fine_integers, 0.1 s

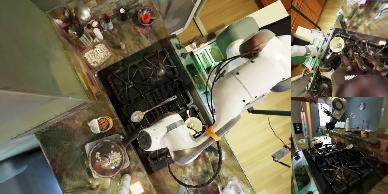R 486 187 230, -45 33 -83, 87 38 -33, 30. Camera 585 -29 1058, -3 -6 -100, -89 45 0
48603,18716,22952,-14840,-20663,-51,2985

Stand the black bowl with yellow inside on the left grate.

48687,18897,23156,-14867,-20583,17,3002
